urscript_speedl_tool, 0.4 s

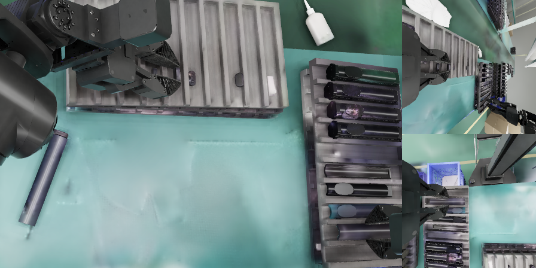R 534 668 0, -3 100 0, -2 -1 100, 20. L 211 677 222, 81 58 6, 8 0 -100, 20. Camera 748, 34 92 19, 94 -35 0

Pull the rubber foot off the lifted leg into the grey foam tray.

speedl(in_tool([0.000, 0.000, 0.000, 0.00, 0.00, 0.00]), a=5) # right
rq_move(157) # right
speedl(in_tool([0.002, -0.002, -0.001, -0.02, 0.00, 0.01]), a=5) # left
rq_move(158) # left
